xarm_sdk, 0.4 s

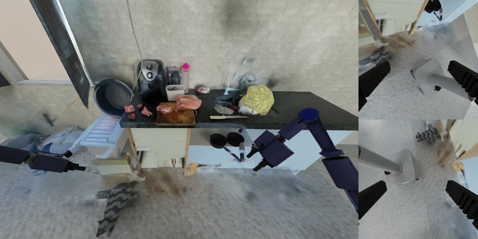R 493 -363 99, -13 48 -86, 94 -20 -26, 82. L 483 435 86, 26 -56 -79, -44 -79 42, 82. Base. Camera 171 -1 600, 79 -3 -61, -2 -100 2
right.set_servo_cartesian([492.9, -363.0, 98.8, -163.3, -25.5, 70.4])
right.set_gripper_position(850)
left.set_servo_cartesian([483.4, 435.3, 85.8, 151.6, -26.7, -15.3])
left.set_gripper_position(850)
base.move(0.0, 0.0, 0.0)

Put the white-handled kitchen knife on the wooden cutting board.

right.set_servo_cartesian([496.0, -293.6, 152.7, -176.3, -23.3, 89.5])
right.set_gripper_position(842)
left.set_servo_cartesian([493.4, 377.6, 148.3, 168.7, -22.8, -14.8])
base.move(0.0, 0.0, 0.1)
